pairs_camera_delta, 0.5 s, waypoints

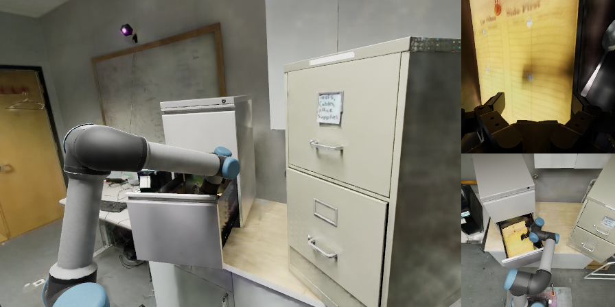R -131 248 1121, -35 87 35, 90 42 -13, 85. Camera 690, -8 -97 -23

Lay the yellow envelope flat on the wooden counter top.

position x=-46 y=-68 z=-8 rotation rx=+10.5 ry=-0.6 rz=+17.1 grip=-1
